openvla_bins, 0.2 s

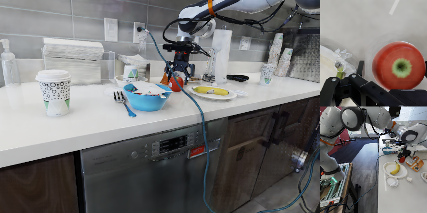R 84 -112 918, -16 97 17, -85 -22 48, 89. Camera 247, 9 -93 -35

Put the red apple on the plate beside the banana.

128 130 129 128 129 128 255
